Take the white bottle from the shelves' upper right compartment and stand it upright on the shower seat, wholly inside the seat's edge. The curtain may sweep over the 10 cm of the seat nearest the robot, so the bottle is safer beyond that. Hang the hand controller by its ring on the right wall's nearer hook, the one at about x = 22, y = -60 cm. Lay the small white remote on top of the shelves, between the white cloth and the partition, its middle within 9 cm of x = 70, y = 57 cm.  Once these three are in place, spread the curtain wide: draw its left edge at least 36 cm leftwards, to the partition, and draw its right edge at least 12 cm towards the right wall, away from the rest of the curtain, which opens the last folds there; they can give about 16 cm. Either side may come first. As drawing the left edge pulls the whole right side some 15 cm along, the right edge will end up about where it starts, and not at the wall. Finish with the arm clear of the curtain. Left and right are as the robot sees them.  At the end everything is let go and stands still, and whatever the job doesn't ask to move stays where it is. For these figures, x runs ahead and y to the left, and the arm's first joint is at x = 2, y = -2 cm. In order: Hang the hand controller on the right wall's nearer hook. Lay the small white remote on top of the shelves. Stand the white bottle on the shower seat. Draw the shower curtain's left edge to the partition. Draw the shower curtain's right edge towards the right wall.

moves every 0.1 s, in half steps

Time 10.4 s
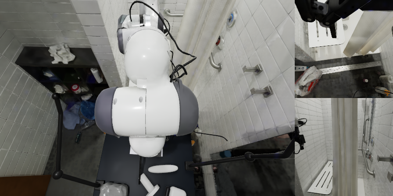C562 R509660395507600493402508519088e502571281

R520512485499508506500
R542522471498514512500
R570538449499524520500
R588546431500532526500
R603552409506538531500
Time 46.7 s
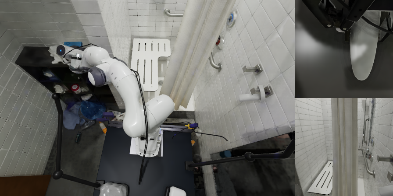C562 R361737475501582557600500499055e450651369

R490504511504500501518
R494496515504500501509
R497482522
R501480520
R504480515
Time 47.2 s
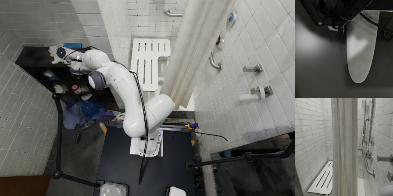C562 R360739476500581559600500500069e449656367

R503484508
R502490500
R503496496
R501500494
R501500494
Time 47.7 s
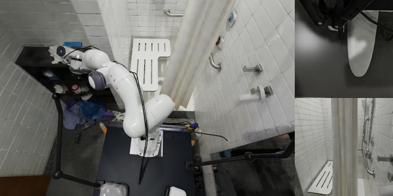C562 R360738477500581559600500499069e449656367

R501498494
R501498496
R501498496
R501498496
R501498496
R501498496
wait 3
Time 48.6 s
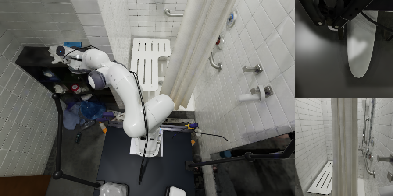C562 R360737477501581559600500500069e449655367

hold
hold
hold
hold
hold
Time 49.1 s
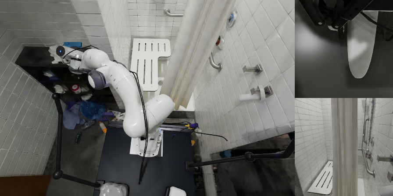C562 R360737476501581558600499500069e449654368

hold
R497480490
R493460477498500502500
R496436459
R499422445
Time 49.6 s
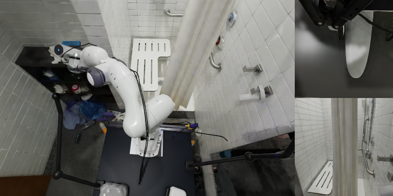C562 R359733474501582557600500500069e450647368

R510424427508500499520
R520432412516500498520
R529456405525498495517
R537476404531498496506
R543498409535496497500
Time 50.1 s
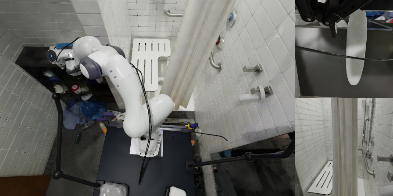C562 R360723459503576565600497499088e451624364

R542510413536496499500
R539524423538494503500
R534532428538492505500
R533546438537488507500
R532556446537486507500
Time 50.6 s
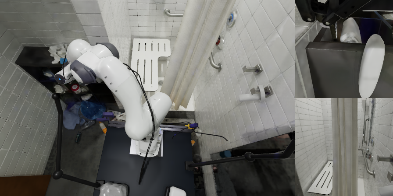C562 R370732445502559580600496501088e446616355

R530574458537484509500
R525588465537484509500
R506600487527486510500
R487606506517488508500
R470576516509490507500
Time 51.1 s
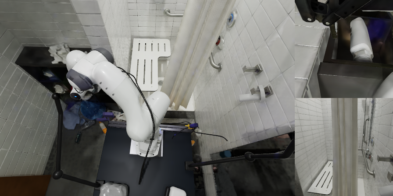C562 R379748439497547588600497505088e441621351

R459544521507492507500
R453520520507492507500
R451508516507492507500
R456508512505492505500
R458510510505492505500
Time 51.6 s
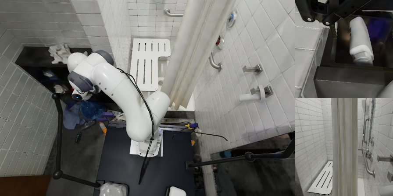C562 R378751441496546589600498505088e440625352

R462510509505492505500
R471508506503494505500
R479502505
R489496505
R495494503
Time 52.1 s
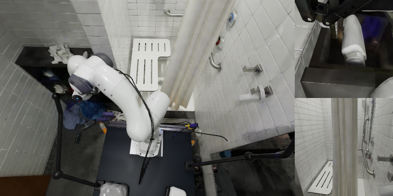C562 R374753442493544590600500508088e439629352

R502494502
R504498499
R505500497
R503500496
R505500497
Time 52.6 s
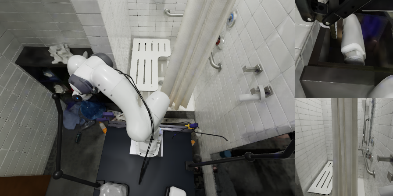C562 R373752442493544590600500508088e439629352

R505498497
R505498497
R505496497
R504496499
R504496499
R504496499
R504496499
R504496499
R502496498
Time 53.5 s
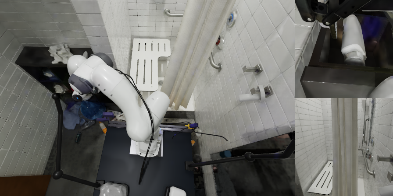C562 R374752442493544590600500508088e439629352

hold
hold
hold
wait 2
R498518526508500501492
R497532552514498502492
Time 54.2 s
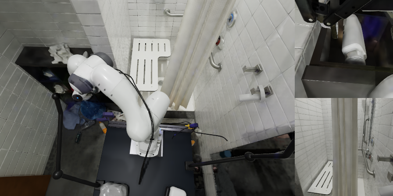C562 R374752442492543590600500509083e439629352

R494548576522496503494
R491548567520496501500
R484552574520498501500
R477550582520498503500
R473546591522496503500
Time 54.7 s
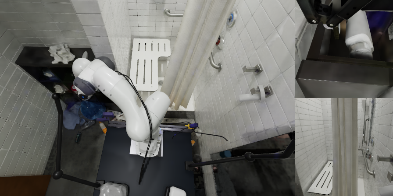C562 R375758454490536593599499510080e439639355

R473542597518498502500
R475538592514498502500
R474530571510498501500
R472526557506496499500
R471522549505496497500
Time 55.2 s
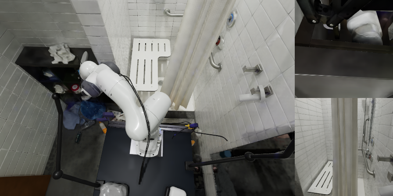C562 R375761467490531595599502510080e442652360

R475520533505496497500
R478520527
R483522522
R484520516
R486520510
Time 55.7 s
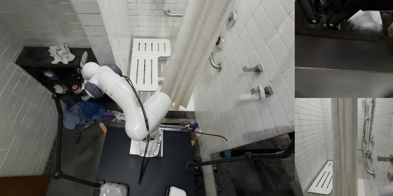C562 R373761471489530595599502511080e443657361

R487518506
R487518504
R490516503501498496460
R490516503501498496460
R491512505501500496460
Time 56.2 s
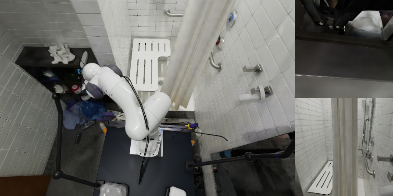C562 R373763471489530595599500512061e443659361

R491504507502500498460
R491498507500502500460
R495498503500502502460
R498498502500502502460
hold
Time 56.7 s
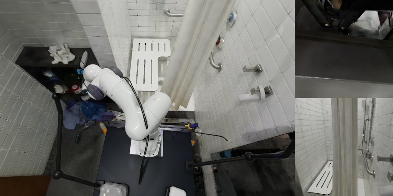C562 R371763472489529595599499512054e444662360

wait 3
R501496494
R503492492
R504490486
R505488480
R505484476
R506482471
R508482471
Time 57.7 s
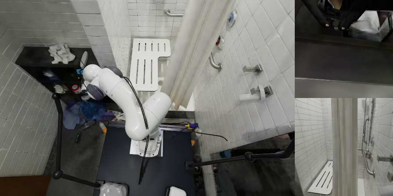C562 R371763471489530595599499512053e443661360

R509482477
R511480481
R510480485
R510480487
R510480487
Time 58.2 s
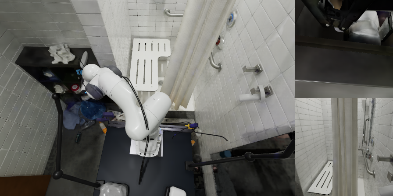C562 R371763469489531594599500512053e443659360

R510480489
R511484491
R515492494
R517504496
R514510498
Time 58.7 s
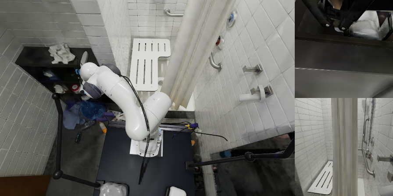C562 R371760468490530595599500511053e442655359

R508510499
R500506500
R494500501
R492498503
R494500503
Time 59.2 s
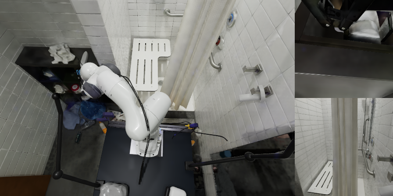C562 R373761468489530595599499511053e441655359

R495500503
R495500503
R495500503
R498500488
R500500472
R501500448
R506498428
